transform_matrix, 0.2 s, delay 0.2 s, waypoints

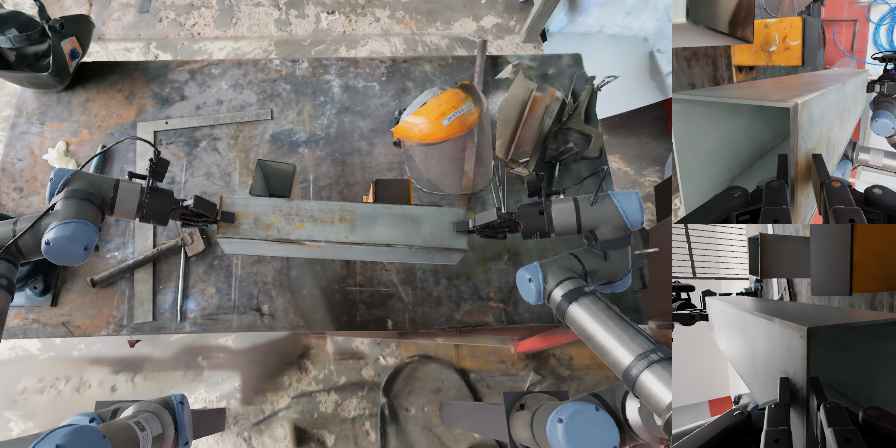R 406 -280 302, 5 91 -40, -3 -40 -92, 15. L 430 211 318, -4 -89 -45, -2 -45 89, 18. Camera 81 -9 1226, 34 -1 -94, -2 -100 0
right matrix: 0.998 -0.029 0.048 0.406 -0.055 -0.400 0.915 -0.280 -0.007 -0.916 -0.401 0.302; gripper: 0.015
left matrix: 0.999 -0.016 -0.044 0.430 -0.047 -0.449 -0.892 0.211 -0.006 0.893 -0.449 0.318; gripper: 0.018

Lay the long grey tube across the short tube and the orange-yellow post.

right matrix: 0.998 -0.027 0.059 0.474 -0.065 -0.393 0.917 -0.266 -0.001 -0.919 -0.394 0.331; gripper: 0.000
left matrix: 0.998 -0.021 -0.052 0.537 -0.056 -0.450 -0.891 0.221 -0.004 0.893 -0.450 0.350; gripper: 0.000
